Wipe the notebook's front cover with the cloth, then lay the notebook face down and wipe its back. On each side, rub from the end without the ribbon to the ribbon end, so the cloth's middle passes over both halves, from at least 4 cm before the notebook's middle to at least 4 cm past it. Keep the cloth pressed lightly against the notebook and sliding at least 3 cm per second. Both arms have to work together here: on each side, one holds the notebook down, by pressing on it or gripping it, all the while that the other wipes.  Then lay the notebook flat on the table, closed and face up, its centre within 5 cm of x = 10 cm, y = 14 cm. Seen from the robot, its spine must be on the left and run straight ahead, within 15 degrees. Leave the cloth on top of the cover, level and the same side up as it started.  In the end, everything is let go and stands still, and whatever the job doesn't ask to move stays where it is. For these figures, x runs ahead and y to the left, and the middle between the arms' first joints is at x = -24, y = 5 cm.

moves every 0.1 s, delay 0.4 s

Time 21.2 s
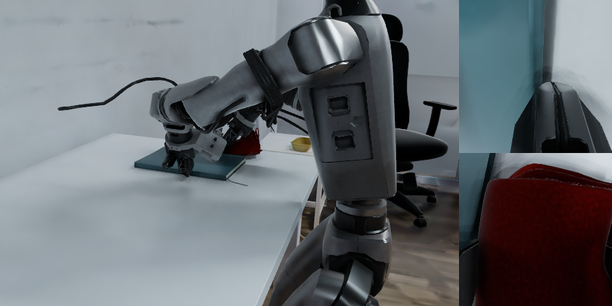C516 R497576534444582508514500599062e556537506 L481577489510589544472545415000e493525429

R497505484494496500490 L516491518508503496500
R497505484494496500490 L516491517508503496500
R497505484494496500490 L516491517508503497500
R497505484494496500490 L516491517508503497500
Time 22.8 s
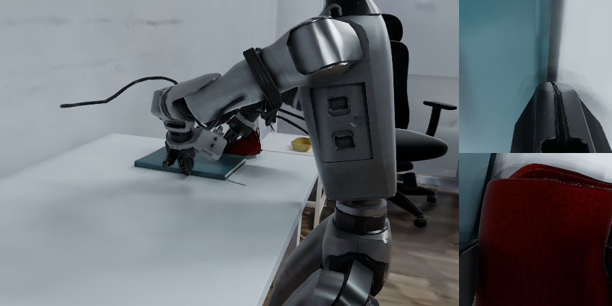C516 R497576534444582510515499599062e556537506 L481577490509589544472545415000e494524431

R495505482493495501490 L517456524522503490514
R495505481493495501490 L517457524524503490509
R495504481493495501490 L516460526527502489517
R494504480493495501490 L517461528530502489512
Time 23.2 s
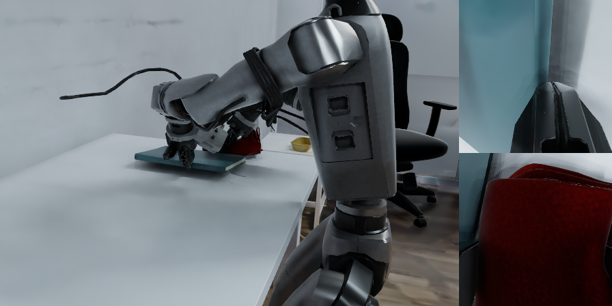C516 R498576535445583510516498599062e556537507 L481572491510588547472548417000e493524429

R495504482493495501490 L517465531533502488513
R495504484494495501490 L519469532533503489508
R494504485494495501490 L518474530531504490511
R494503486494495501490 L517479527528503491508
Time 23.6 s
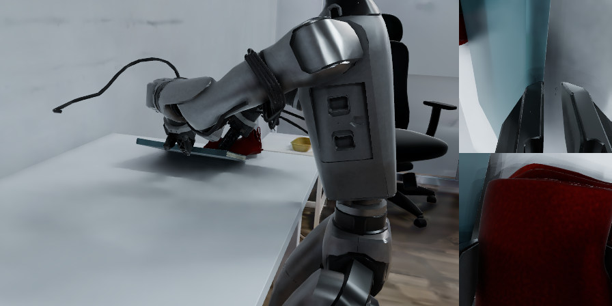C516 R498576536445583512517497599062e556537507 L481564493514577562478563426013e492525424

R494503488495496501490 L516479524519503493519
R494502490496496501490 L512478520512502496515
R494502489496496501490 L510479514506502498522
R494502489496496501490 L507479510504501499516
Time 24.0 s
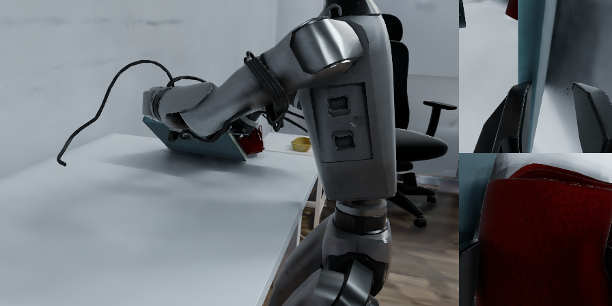C516 R499576538446583514518495598062e556537507 L483554502520548585487588454026e493527424

R495503490497498501490 L504482507501500500512
R497503492497499500490 L502485507500500500505
R497502493 L504487509494501502496
R498502494 L504493510486501505495
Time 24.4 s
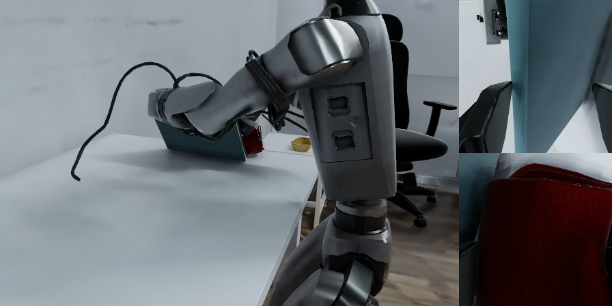C516 R499576537446583512516496599062e556537507 L486550507524537590489593464052e494527428

R498502494 L504499509479500507483
R499502495 L504504507476500507485
R499502496 L503508502476500507475
R499502497 L501510498477500506482
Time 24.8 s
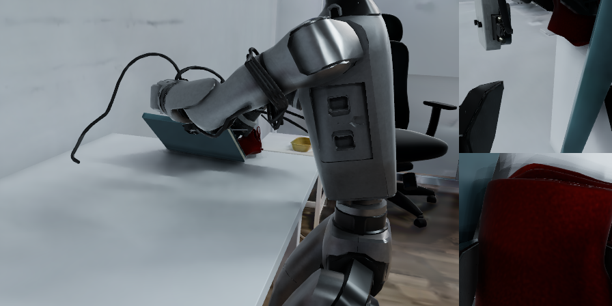C516 R498576536445583511515497599062e556537507 L487549508522546586486589456057e494525429

R500501497 L500508496486500503465
R500501498 L500505496495500500473
R500501498 L502501498500500499486
L502500499501500499486
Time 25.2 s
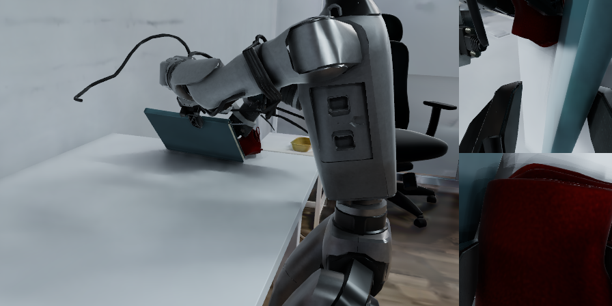C516 R498576535445583510515498599062e556537507 L487552510516572568477569432032e494519437

L502499500500500499487
L503499501
L503499501
L502499501
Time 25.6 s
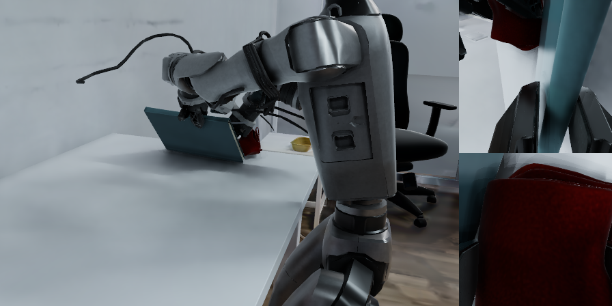C516 R497576535445583509514499599062e555537507 L487553508514578561476563426015e495517439

L502499501
hold
hold
hold
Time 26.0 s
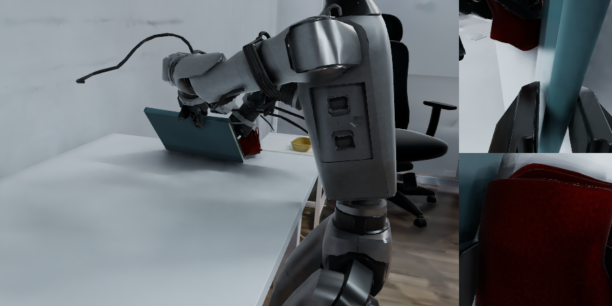C516 R497576535445583509514499599062e555537507 L487553508514578561476563426015e495517439

R504494510 L503494480505496492490
R507487521 L505488459510491485490
R510481531 L508480435514488477490
R511476540504501501490 L509474425514487476490
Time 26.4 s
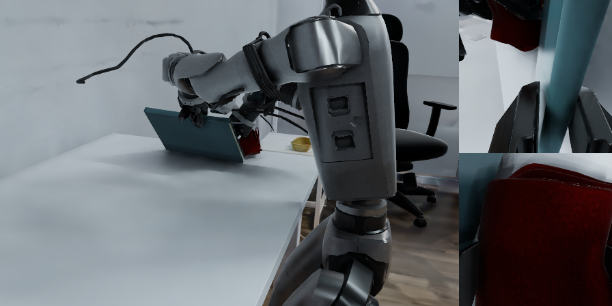C516 R497576535445583509514499599062e555536508 L487553508515578561476563426015e495518437

R507481529504491502490 L508469430516485470490
R503487517504481502490 L508468440516485467490
R500491509504475502490 L506469451517483462490
R500492507503473501490 L504472454517482459490
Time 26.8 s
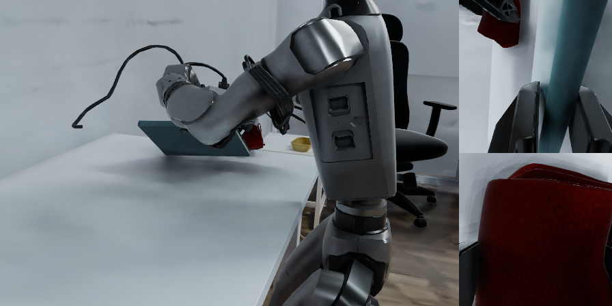C516 R500573539446584505513502599062e556533511 L489553492522566571501573432015e495531419

R500493507503477501490 L501477460517480455490
R502494508504482501490 L500480463516479453490
R503496508504491500490 L498481469516478453490
R503495510505497500490 L497481472516477453490
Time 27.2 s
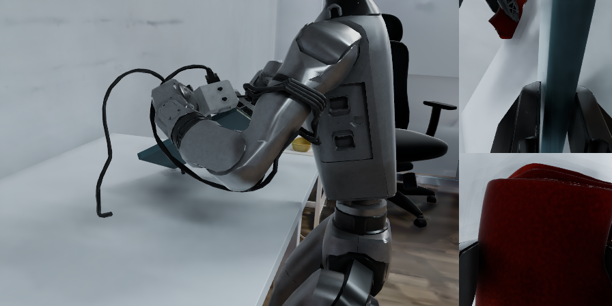C516 R500570543445583492490503599062e556527516 L492546469530542586547572449013e506539395

R502495511505500500490 L495481477516475454490
R501494511505501501490 L494481480516474455490
R501494511504501501490 L494489485513475456490
R501494511504501501490 L495496489511477457490
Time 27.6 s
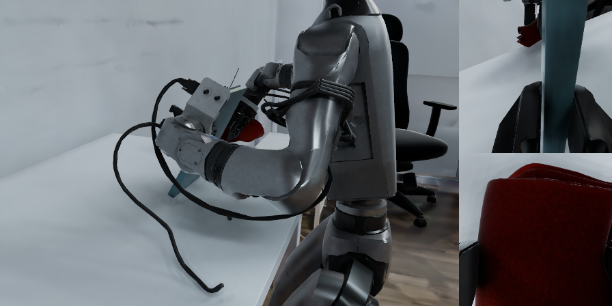C516 R500569542447582479470504595062e554524518 L494543456520510597591535478013e521541384

R501495509504502501490 L495507493508478457490
R500497506 L496515496507479457490
R500498502 L496521499504479456490
L497523502502480456490
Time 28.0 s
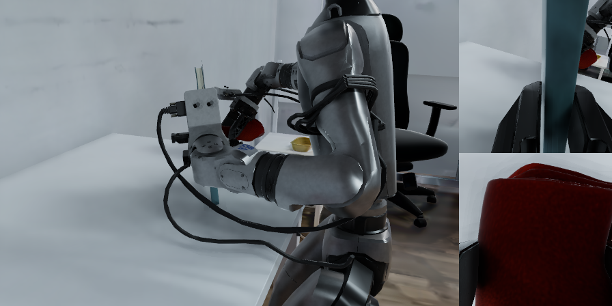C516 R500569543447582480469503595062e554524518 L492541449487492599597479511013e537540380

L498517506501482456490
L499511508500482456490
L500507511500482458490
L500505511500482460490
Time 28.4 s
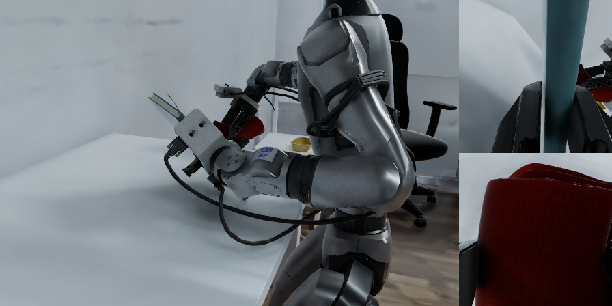C516 R500568544446582483470500595062e554524518 L489548447456502590565432533013e546540382

L500510513500482463490
L500513513500483466490
L502514509500489479490
L505512505500496491490
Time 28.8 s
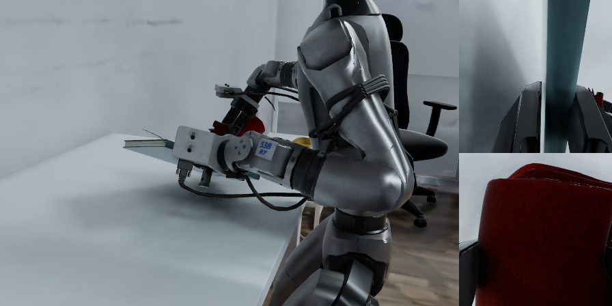C516 R501568544446582483470500595062e554524518 L486554449442530576512411544013e548543388

L506512502498501497514
L505512501495501498513
L506517501491502496526
L506521501488503494517
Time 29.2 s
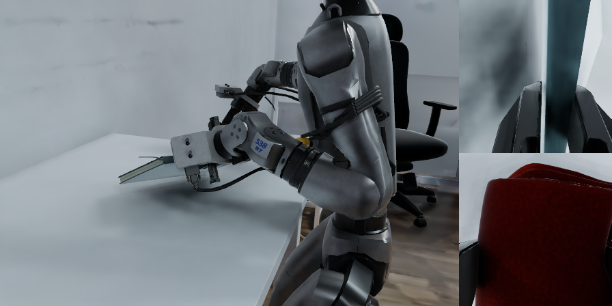C516 R501568544446582483470500595062e554524518 L485558452442549565473413541012e546548398

L508525500485503491520
L510526498483504490512
L514521493485503491506
L516516489487503493500e504500501
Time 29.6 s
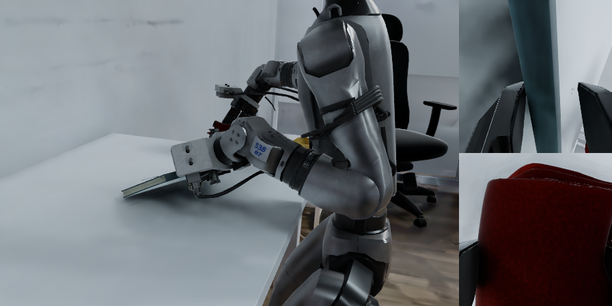C516 R501568544446582483470500595062e554524518 L485562452444554563469416545035e546549398

L519509485490503495500
L520503483491504497500
L513490487494516511488
L507479492495530522488
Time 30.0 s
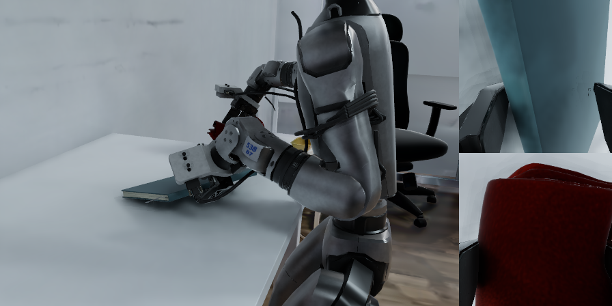C516 R501568544446582483470500595062e554524518 L488570451454570555462429559050e543550399

R495500481500496500490 L503478496495539531480
R491500462500493500490 L503481501496540533486
R487499446499490500490 L503487501495540535480
R485498442499489501490 L502491499493539537486
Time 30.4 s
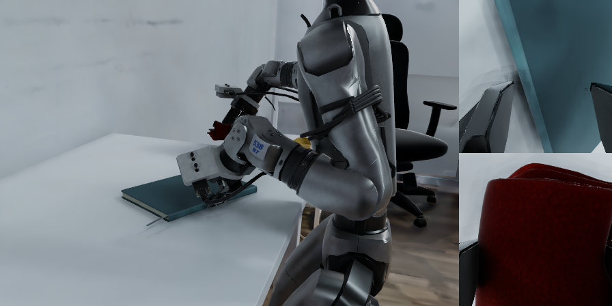C516 R501568544446582483470500595062e555524518 L492570445457573553472433569043e544547394

R485498442499489501490 L501495499491538539485
R487499441499489500490 L499497499490537541491
R488500442499490500490 L498499500488537542491
R489501442499490500490 L499499501488537542500
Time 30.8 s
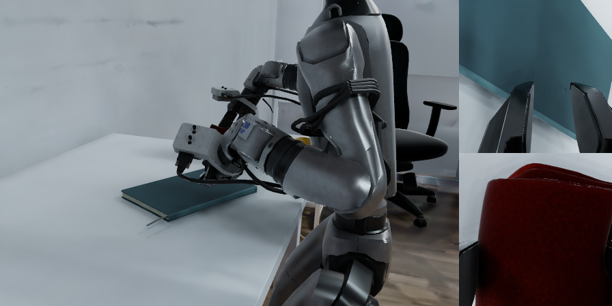C516 R499568533448583480463500593062e558527516 L492562446461558572535437569018e537541382

R487500442500490500490 L500501502488537541500
R487500442500489500490 L500504502487537540500
R489501442500489499490 L500506503486538540500
R490502443500489499490 L501509503485538539500
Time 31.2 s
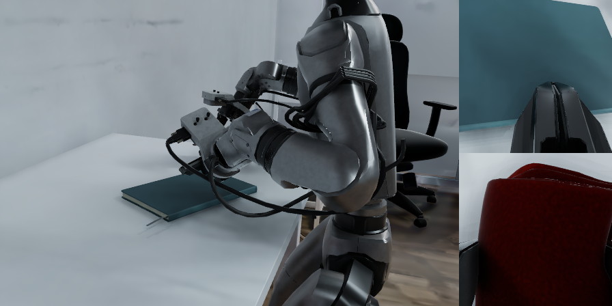C516 R494568513451583472452501588062e557531513 L492560447472550582585473546000e532535376

R490502442500490499490 L503513502485538537500
R490502442500490499490 L504516502485538536500
R492504450500491499490 L505523502486538534500e484504510
R494507460501492499490 L506529502486538533500e485508513
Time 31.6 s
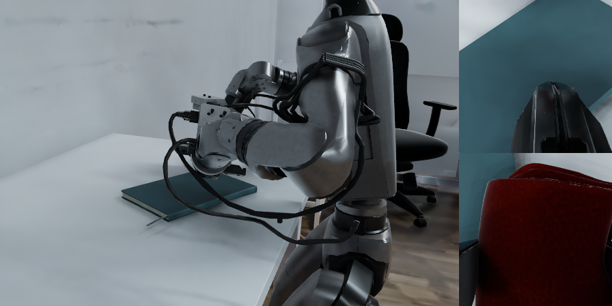C516 R490567494454582466441500581062e551534509 L491560448487552584598521503000e523530373

R497511476501495500490 L505530500490525522500
R498513487 L504529497494513511500
R499511494 L503525493495503502500
R499508494 L501520491495500501500
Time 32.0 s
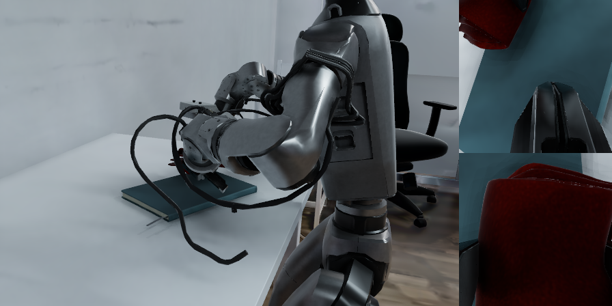C516 R486568476458582462433501574062e542537504 L491564451500562578572554457000e515529375

R499504494 L500512493496500501500
R498501493 L500507495
R499500493 L500507495
R499500494 L500506495
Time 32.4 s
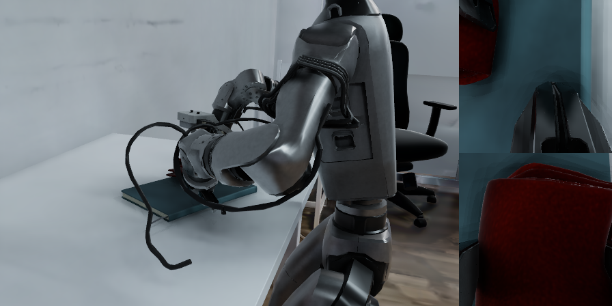C516 R486572473460583462432500573062e542539501 L493573450505568573558558442000e514531378

R499500494 L500506495
R499500494 L500506495
R499500496 L501506495
R499500498 L500506495
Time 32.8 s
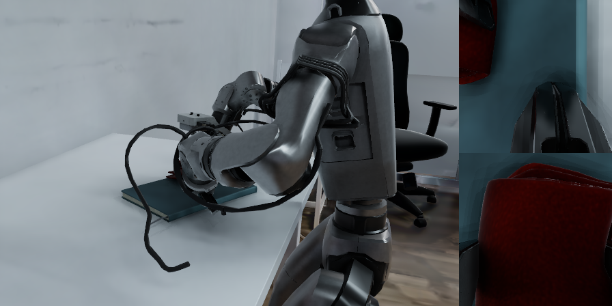C516 R486572473460583462431500573062e542539501 L493574450505568573557558442000e514532378

L500506495
L500506495
R500501499 L500506495
R500504499 L500506495
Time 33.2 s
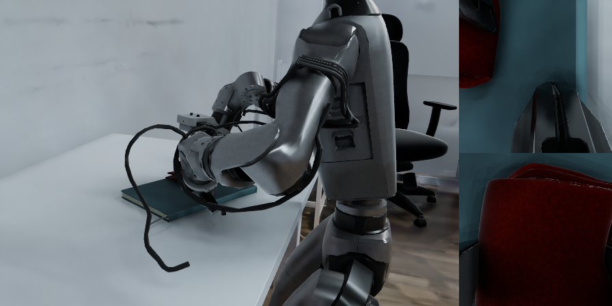C516 R486573472460583461431500572062e542539501 L493574450505568573557558442000e514532378

R500504499 L500506495
R501504500 L500506495
R494504493 L500506495
R486504486 L500506495
R481505482 L501506495
